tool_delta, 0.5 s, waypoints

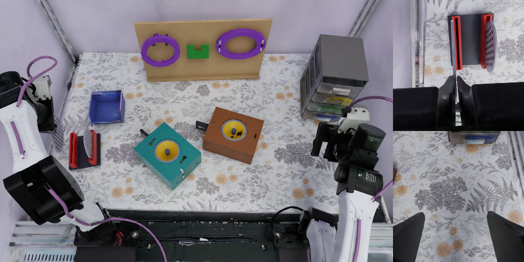R 376 770 397, 12 56 82, 99 1 -14, 79. L -458 776 458, -11 89 44, 99 5 15, 3. Camera 972, -1 87 50, 100 2 0

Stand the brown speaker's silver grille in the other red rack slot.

R500500499500500500501 L483501543496498496497
